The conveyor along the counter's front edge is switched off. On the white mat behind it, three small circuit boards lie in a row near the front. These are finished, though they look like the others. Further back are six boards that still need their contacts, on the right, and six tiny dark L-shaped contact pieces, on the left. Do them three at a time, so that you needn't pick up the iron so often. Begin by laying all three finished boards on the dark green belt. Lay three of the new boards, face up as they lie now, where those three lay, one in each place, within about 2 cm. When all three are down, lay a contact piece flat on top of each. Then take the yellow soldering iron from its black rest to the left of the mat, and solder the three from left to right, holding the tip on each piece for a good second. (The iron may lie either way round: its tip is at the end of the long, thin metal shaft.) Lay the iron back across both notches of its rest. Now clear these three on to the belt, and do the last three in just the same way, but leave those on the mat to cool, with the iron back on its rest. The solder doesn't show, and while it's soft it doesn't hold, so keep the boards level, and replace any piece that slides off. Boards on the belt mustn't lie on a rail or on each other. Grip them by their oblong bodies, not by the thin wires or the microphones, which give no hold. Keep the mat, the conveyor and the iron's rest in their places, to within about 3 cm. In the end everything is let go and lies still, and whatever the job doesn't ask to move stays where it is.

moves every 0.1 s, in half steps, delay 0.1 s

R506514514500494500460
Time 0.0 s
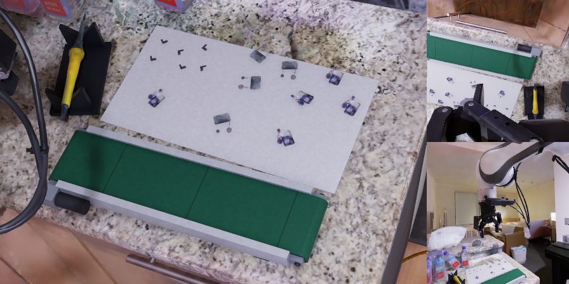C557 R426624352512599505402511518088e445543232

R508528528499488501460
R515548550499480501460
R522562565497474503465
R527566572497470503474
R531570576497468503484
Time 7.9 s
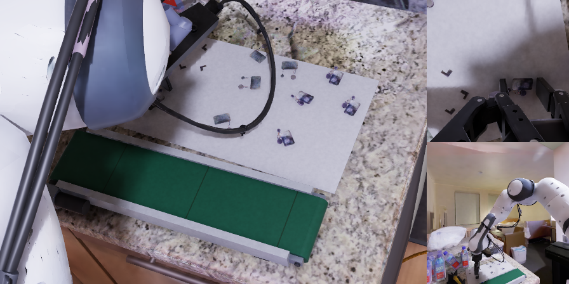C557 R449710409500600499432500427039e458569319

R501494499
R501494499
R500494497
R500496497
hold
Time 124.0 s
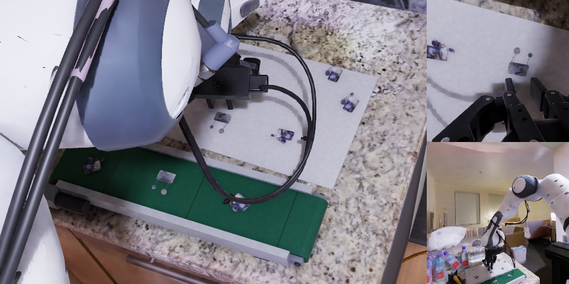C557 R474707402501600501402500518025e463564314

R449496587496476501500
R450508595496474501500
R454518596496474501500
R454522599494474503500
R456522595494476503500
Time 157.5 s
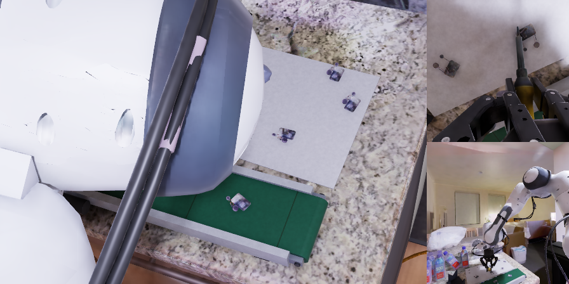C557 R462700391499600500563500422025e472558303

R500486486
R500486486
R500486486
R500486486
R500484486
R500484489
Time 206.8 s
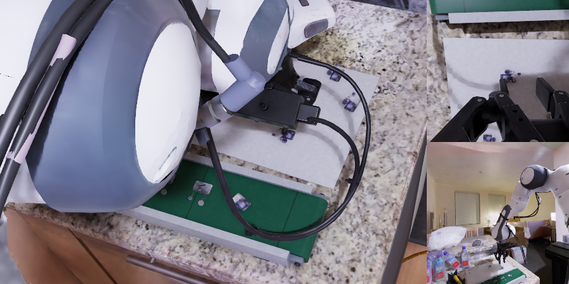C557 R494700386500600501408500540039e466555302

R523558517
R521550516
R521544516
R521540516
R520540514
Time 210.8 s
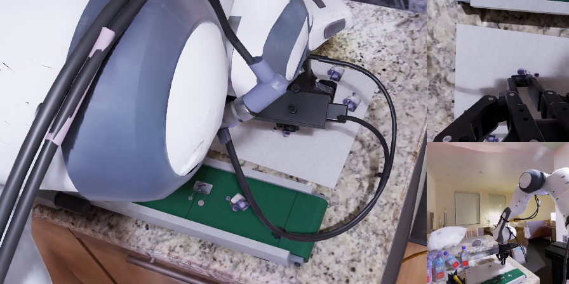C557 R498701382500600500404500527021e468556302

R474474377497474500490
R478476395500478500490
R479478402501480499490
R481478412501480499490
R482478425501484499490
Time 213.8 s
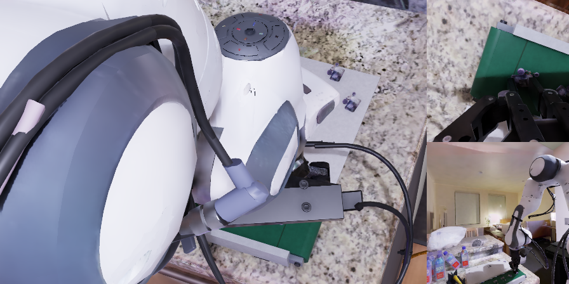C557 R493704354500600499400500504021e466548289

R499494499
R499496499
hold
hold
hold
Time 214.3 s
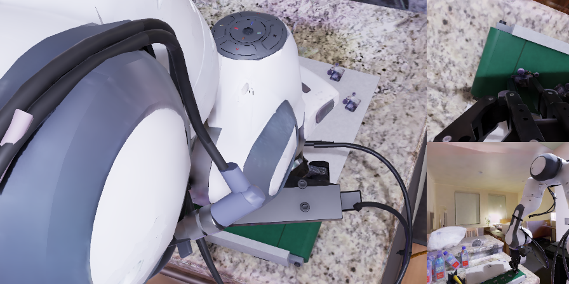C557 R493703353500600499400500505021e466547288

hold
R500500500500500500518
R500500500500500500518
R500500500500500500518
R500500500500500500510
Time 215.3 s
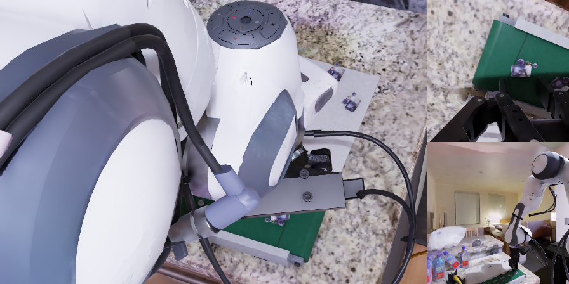C557 R495699357501600500400501497039e466547287

R552494567497460503500
R553508574496456504500
R546516567496460504500
R549522575496458504500
R553524579494454503500
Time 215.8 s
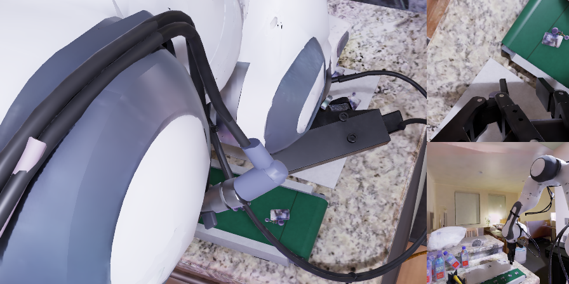C557 R503695368501600501403501475039e469549290

R545522571494460503500
R551522577496458504500
R553522582496456504500
R546520572496460504500
R551522577496458504500
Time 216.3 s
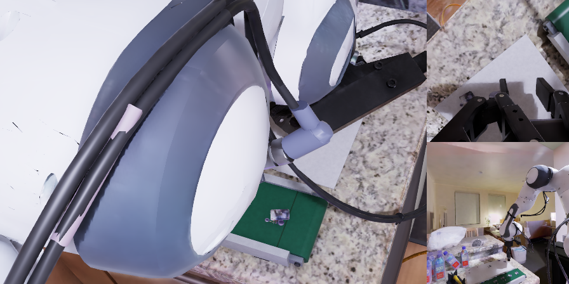C557 R511695378501600500411501454039e474553296

R553522582496454504500
R545522574496460504500
R545538574496460504500
R541550567497460506500
R535556558497462506500
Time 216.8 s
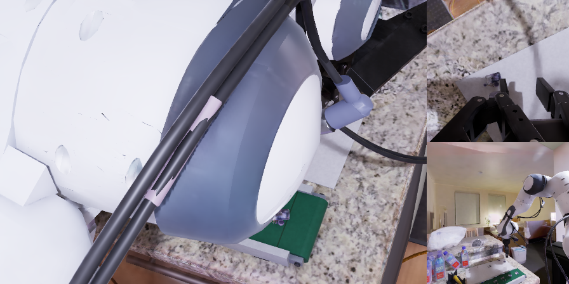C557 R519696391502600500425501434039e480560303

R527564544497466506500
R517564531496470504500
R510562521496474504500
R506552517497478506500
R504546516499482504500
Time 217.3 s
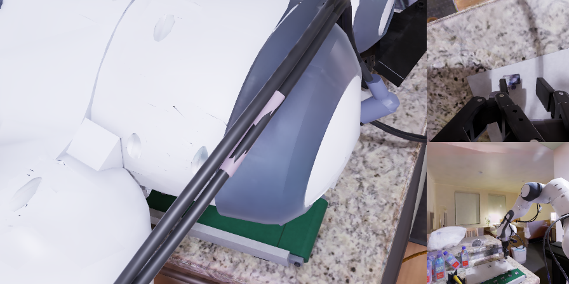C557 R522704395501600498436499423039e485567308

R504542513499484504500
R504540513500486503500
R503534511500488503500
R503532511500492503500
R503530514500492503500
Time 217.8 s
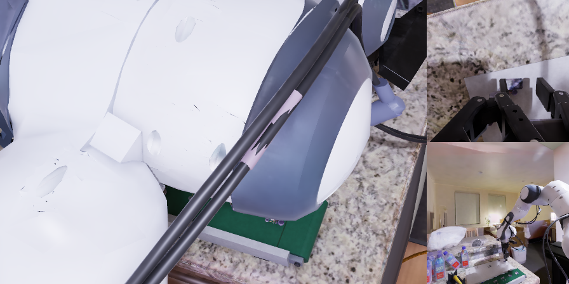C557 R522707395501600497440498420039e486570310

R503530514501494504500
R503530514501494504500
R503530511503494503500
R503530511503494503500
R504526513503494503500
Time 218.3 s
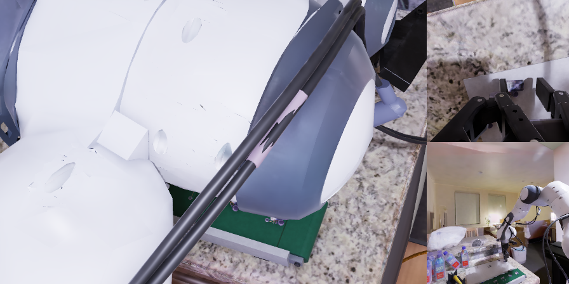C557 R522708395500600497440498420039e486570310

R504526513501494501500
R504524513501494501500
R503522514501494501500
R503522514503494503500
R501522513503494503500
R503522511
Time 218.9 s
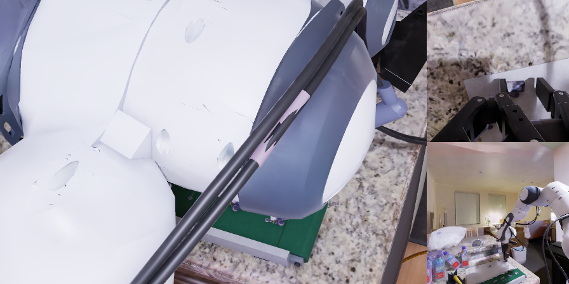C557 R522710396500600497442498419039e487571311

R501516510
R501510507
hold
hold
R496500499
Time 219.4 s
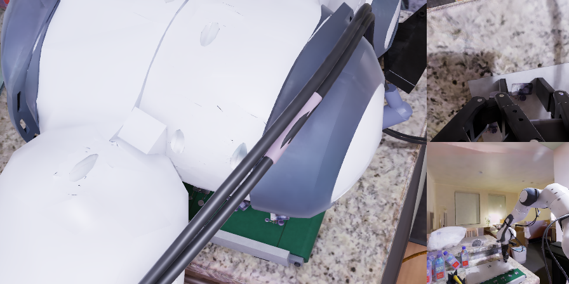C557 R523712397500600498443498418039e488573312

R496500496
R496500496
R496500496
R496500496
R497500497
R497500497
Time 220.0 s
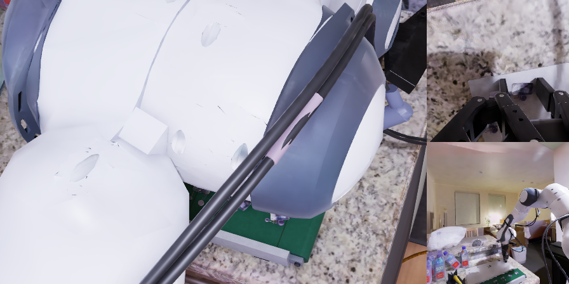C557 R523712397499600498443498418039e488573312

R497500497
R497500497500500500461
R497500497500500500461
R496500496497500500465
R496502493497500500475
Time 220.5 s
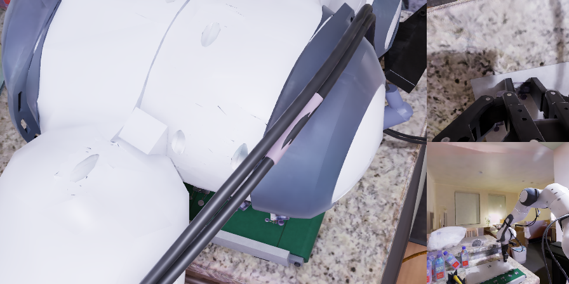C557 R523711398500600499443499418021e488573312

R496502490497500500479
R496502490497500500479
R493486490497506500479
R489468489497512500490
R470462481497526500490
R453454476499538499490
R439456473500546497490
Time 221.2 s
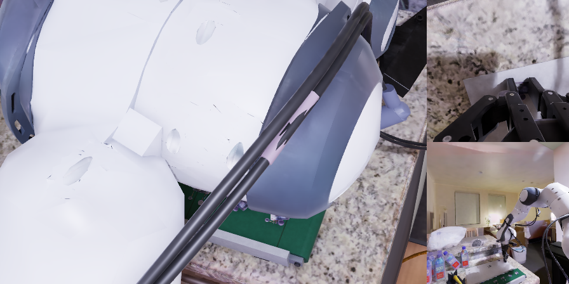C557 R520711395498600498436497423021e486571311

R434458470500550494490
R434464470501552493490
R438468469503554492490
R445472470506552492490
R453472473506548492490
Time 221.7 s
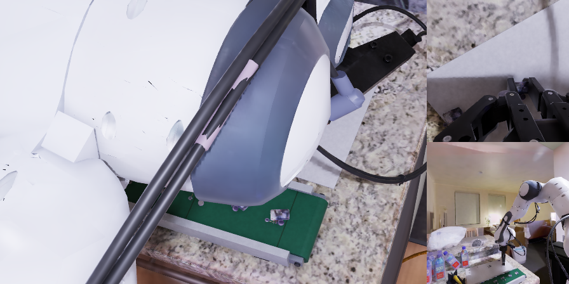C557 R506709390497600496418495442021e480565309

R468472481506540492490
R476476487506534492490
R484480493506530492490
R489484497504526493490
R494484503506522494490
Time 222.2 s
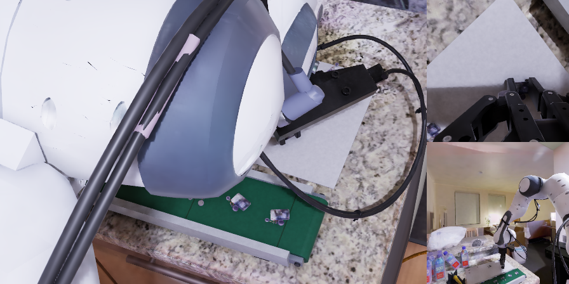C557 R496710384498600496408496462021e474561307

R501486507506518494490
R507490510506516494490
R510490513506514494490
R513490516506510494490
R513490518507508493490
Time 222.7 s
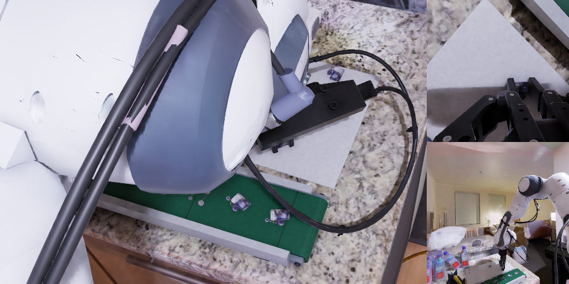C557 R495711383497600496405496468021e473561307

R513492518506506494490
R513494518506506494490
R513494518506506494490
R513496518506506494490
R513496518506506494490
R513496518506506494490
R513496518506504494490
R511494517506504494490
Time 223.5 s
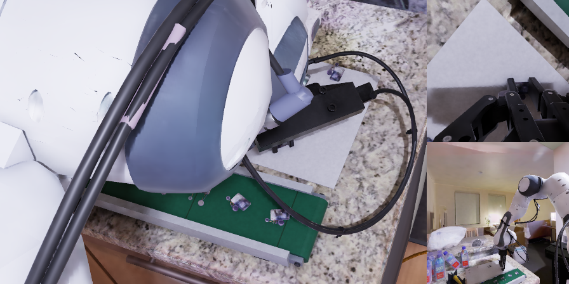C557 R495711383498600498405497469021e473561308

R511494514503504494490
R508496511
R506496509
R504496507
R506496506
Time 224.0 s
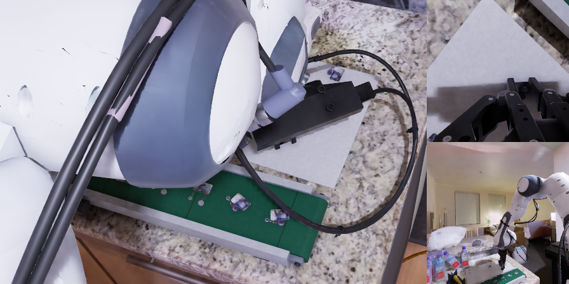C557 R496711385500600499404500471021e472561308

R504498504
hold
hold
hold
hold
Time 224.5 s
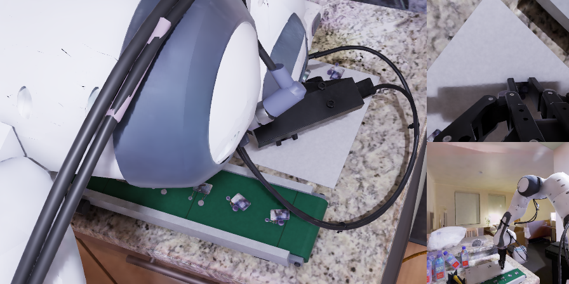C557 R496711385501600500404501471021e472561308

R500500497499500501518
R500500497499500501518
R500498497499500501518
R500498497499500501510
R504482504499492501500
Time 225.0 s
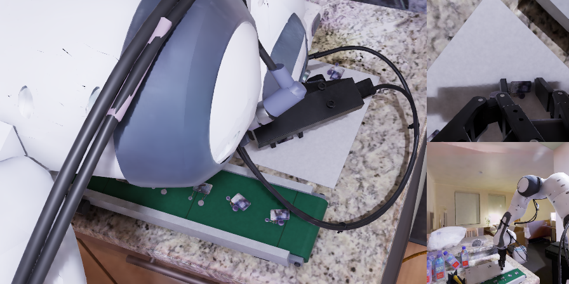C557 R496711385501600499404500471039e472561308

R510464510499486501500
R527462530500470503500
R539464545500456503500
R549472558500448503500
R555486567500444503500
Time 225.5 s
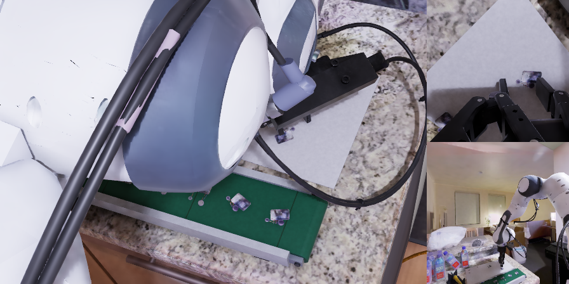C557 R501706389501600498409500459039e474562308

R555500572500442506500
R553510577500442506500
R552514578500442506500
R549514575500446506500
R535512564500456506500
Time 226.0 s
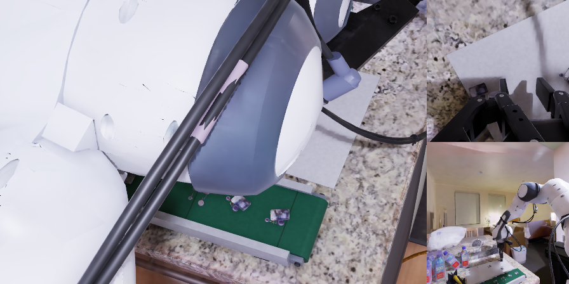C557 R513705401501600498430499429039e481569312

R528516557501462504500
R521518547501466504500
R515518541501470504500
R511516534501476504500
R506518525501480504500
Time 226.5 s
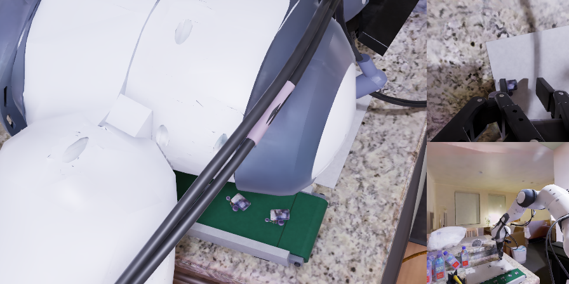C557 R518707408501600497443498418039e485576316

R500518520501482504500
R499520516501484504500
R496514513501488504500
R494512511501490504500
R493508510501492504500
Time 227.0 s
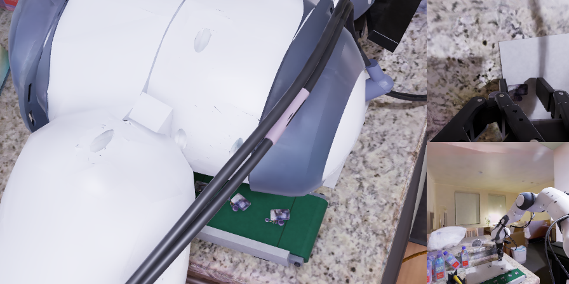C557 R520710410501600497448498415039e486579317

R491508508501494504500
R491508508501494504500
R493506507501494504500
R493506507503494503500
R493504507503494503500
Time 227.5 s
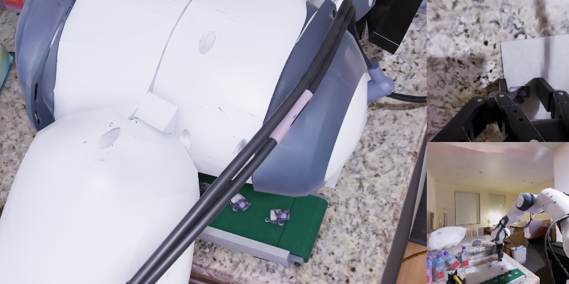C557 R520711410501600497448497414039e487580318

R493502507503494503500
R491502508503494503500
R491502508503494503500
R493502507503496503500
R497502506
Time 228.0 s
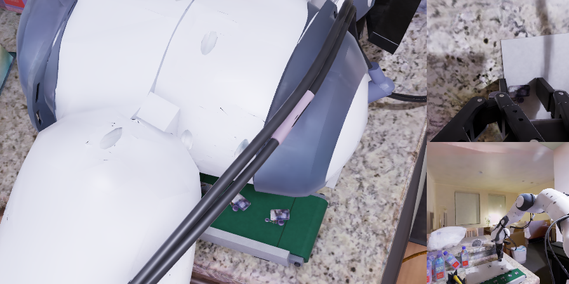C557 R519712410500600497450497413039e487581318

R499500504
hold
hold
hold
hold
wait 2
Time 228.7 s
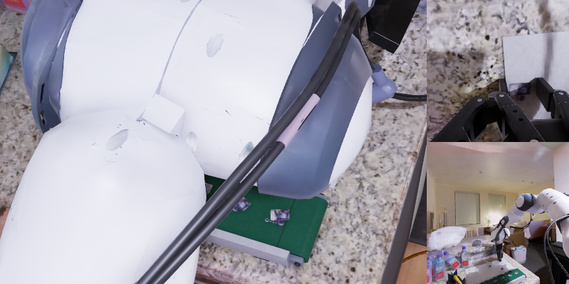C557 R519712411500600497451498413039e487581318

hold
hold
hold
R500502500500500500461
R499504499500500500461
R499502499500500500465
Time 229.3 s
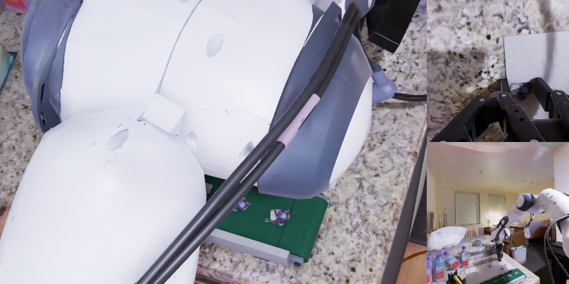C557 R519711412500600498451498413025e487581318

R499504496499500501475
R497504494499500501479
R497504494499500501479
R496488493499506501479
R493472493499514501490
R476464487499528501490
R462456481499542501490
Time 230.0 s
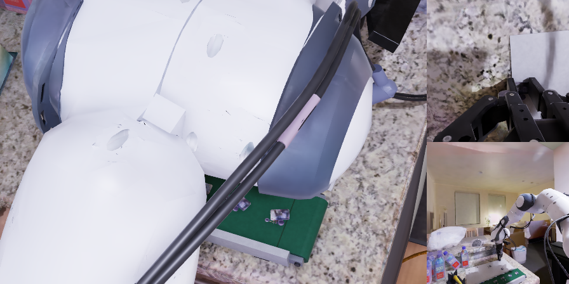C557 R518711412499600499447498415021e487580317

R445458473499550499490
R435462466497554497490
R432470463499556496490
R437474462499558496490
R441478460499558496490
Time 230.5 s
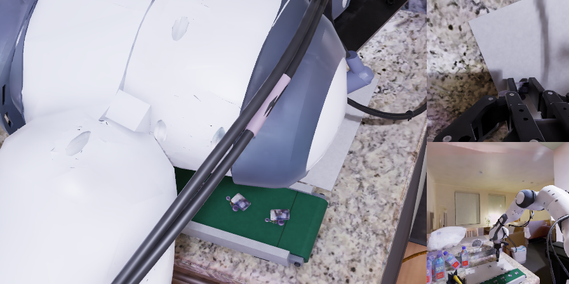C557 R507709410497600499424497435021e482575317

R442478459499558496490
R444476460500558494490
R444476460500558494490
R442474462500558494490
R442474462500560494490
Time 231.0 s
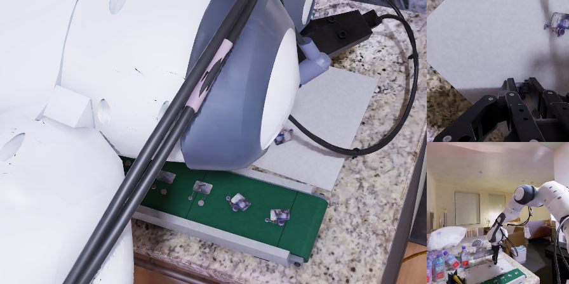C557 R497709406497600499408497461021e476571316

R442474462500560494490
R444476460500558494490
R444476460500558494490
R445476462500558494490
R444476463501558496490
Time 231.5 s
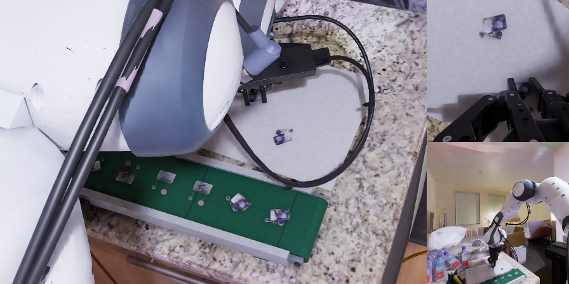C557 R485709401498600498400498497021e468566314

R445476464500556497490
R462478470500544497490
R469482472500540497490
R476486476501536496490
R477490477501534496490
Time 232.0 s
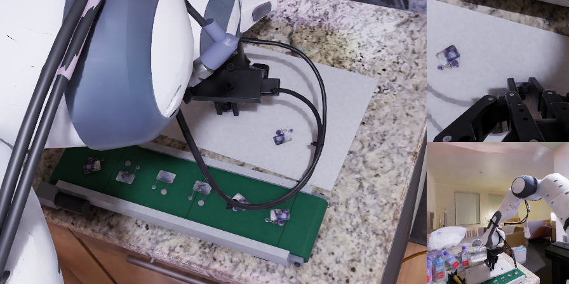C557 R476709398498600498402499521021e462564313

R480490480501528496490
R486492483500524497490
R492494486501520499490
R496496487501518499490
R500496489501514499490
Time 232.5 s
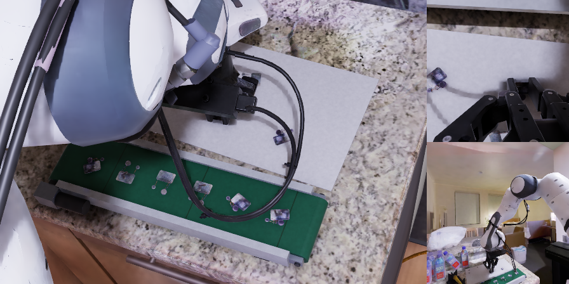C557 R473710396498600498406499534021e460564314

R501498490500510497490
R501498493501508496490
R501498496501506496490
R500498497500506497490
R501498496500506497490
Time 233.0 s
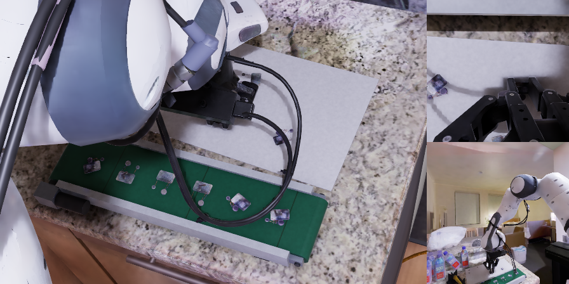C557 R473711395499600498407499536021e460564314

R503496497501506499490
R503496497501506499490
R501496499
R500496497
R499496496
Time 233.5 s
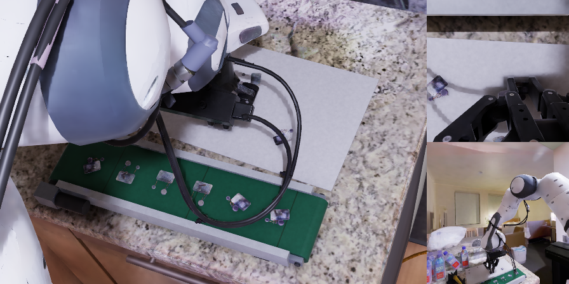C557 R473711395499600499408500538021e459564314

R497496497
R500494497
R500494497
R500494497
R500494497
R500494497
R500496497
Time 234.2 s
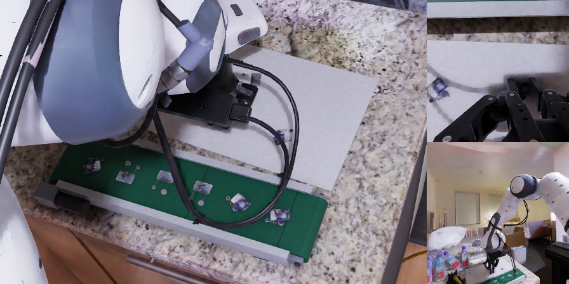C557 R473711395499600499408500539021e459564314

hold
hold
hold
hold
hold
R501500501500498500518
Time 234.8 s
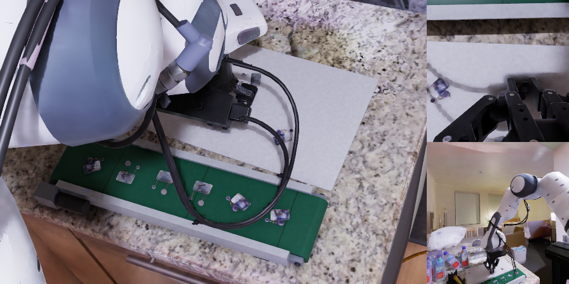C557 R473711395499600499408500539021e459563313

R501500501500498500518
R501500501500498500518
R501500501500500500510
R500488503500504500500
R501476504500508500500
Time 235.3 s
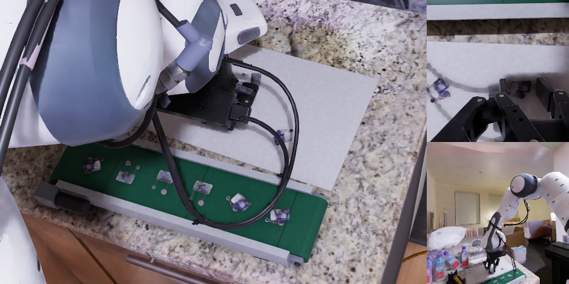C557 R473711395499600499408500539039e459563313

R507472510499524499500
R511470514499538499500
R514476517497548500500
R514482523494552500500
R515490527494554500500
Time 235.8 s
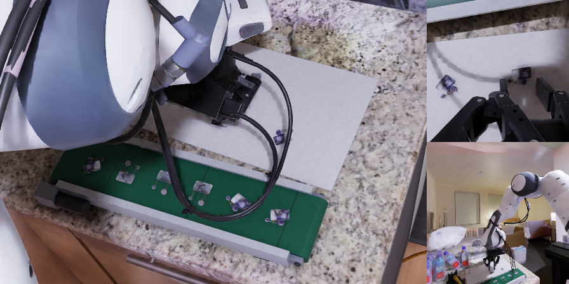C557 R476706397500600501418499557039e458562312

R517496531494554500500
R518502533494554500500
R520510534494554500500
R520514537494554500500
R521516538494554500500
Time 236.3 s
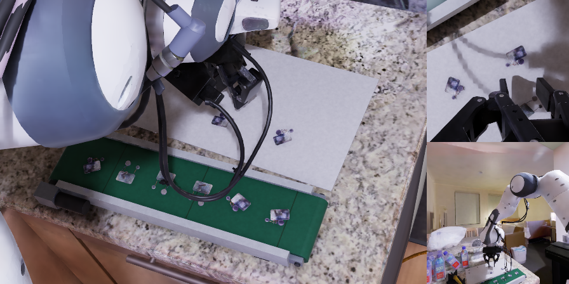C557 R479703401500600501441499581039e457563313

R520518540494554500500
R520518540494554500500
R520518540494554500500
R520518540494554500500
R518520538494554500500
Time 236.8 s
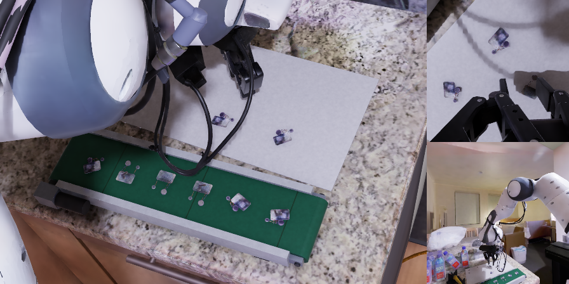C557 R483703406500600501467499594039e456566316

R518522538493554499500
R518528535492554500500
R515532533493550501500
R510532527494538500500
R507534521494530500500
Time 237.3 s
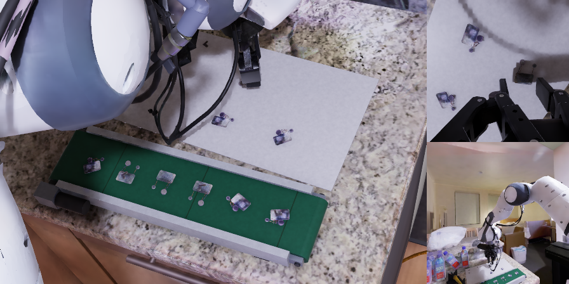C557 R487705411499600500498500600039e456570320

R501534516494524500500
R499532513494522500500
R499530510494516500500
R497526508494510500500
R499524507494506500500
